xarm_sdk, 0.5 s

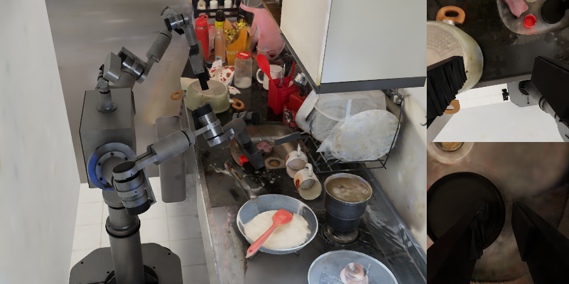R 514 28 -58, 34 10 -93, 27 -96 0, 27. L 334 337 206, 26 -5 -97, -17 -99 1, 72. Camera 110 -1553 1196, 11 82 -56, 99 -14 0
right.set_servo_cartesian([514.0, 28.2, -57.5, -179.9, -20.9, 15.7])
right.set_gripper_position(314)
left.set_servo_cartesian([333.8, 337.4, 206.1, 179.6, -15.1, -9.5])
left.set_gripper_position(850)

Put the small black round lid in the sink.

right.set_servo_cartesian([482.3, 13.7, 15.4, -180.1, -20.9, 15.7])
right.set_gripper_position(782)
left.set_servo_cartesian([333.8, 337.4, 206.2, 179.6, -15.1, -9.4])
